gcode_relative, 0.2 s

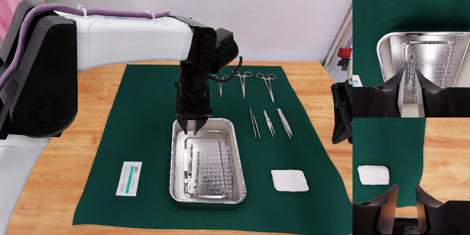R 254 -349 119, 36 1 -93, 2 -100 -1, 28. L 324 -33 64, 26 1 -97, -3 -100 -1, 18. Camera -69 -10 494, 71 2 -70, 2 -100 -1

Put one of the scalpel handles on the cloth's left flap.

T1 G91 G1 X0.0 Y0.0 Z0.0 A0.0 B0.0 C0.0 S28.3
T2 G91 G1 X-0.1 Y-0.2 Z-3.9 A0.0 B0.1 C0.3 S18.9
